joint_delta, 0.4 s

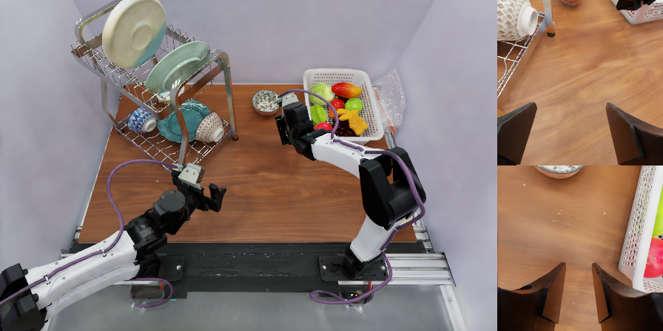R joints 27 103 65 -1 17 -1, 442 -137 105, 79 7 -61, 24 -95 20, 34. L joints -50 40 13 11 -22 -14, 221 126 137, 86 -44 -27, -42 -90 13, 86. Camera -115 13 857, 49 0 -87, 0 -100 0

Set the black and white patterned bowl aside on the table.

R521751789552426351501
